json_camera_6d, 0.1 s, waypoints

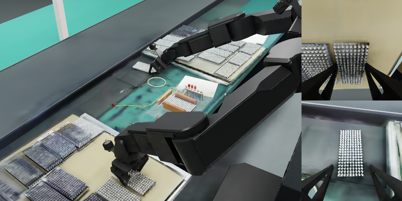R 21 -167 1673, -57 43 70, 46 -54 70, 93. L -65 249 1063, 2 79 61, 60 -49 63, 67. Camera 892, 0 -79 -61
{"right": {"position": [0.021, -0.167, 1.673], "rotation": [-0.682, -0.723, -0.109, 0.461, -0.541, 0.704], "gripper": 0.093}, "left": {"position": [-0.065, 0.249, 1.063], "rotation": [-0.796, -0.356, 0.489, 0.604, -0.492, 0.627], "gripper": 0.067}}

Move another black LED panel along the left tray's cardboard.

{"right": {"position": [0.021, -0.167, 1.673], "rotation": [-0.684, -0.723, -0.098, 0.467, -0.536, 0.704], "gripper": 0.056}, "left": {"position": [-0.064, 0.250, 1.064], "rotation": [-0.795, -0.354, 0.493, 0.607, -0.492, 0.624], "gripper": 0.079}}
